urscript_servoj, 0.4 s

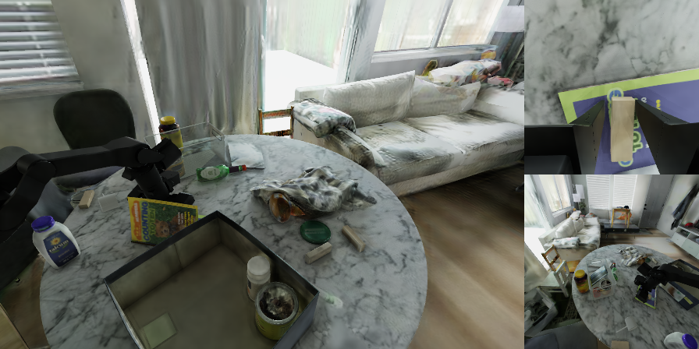R joints 4 145 128 -61 2 -11, 533 36 20, 20 -1 -98, 26 -96 6, 35. Camera 223 -507 562, 68 46 -57, 57 -82 1
servoj([0.0767, 2.5353, 2.2308, -1.0721, 0.0292, -0.1982])
rq_move(151)

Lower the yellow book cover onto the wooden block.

servoj([0.0777, 2.5463, 2.2554, -1.0258, 0.0209, -0.2017])
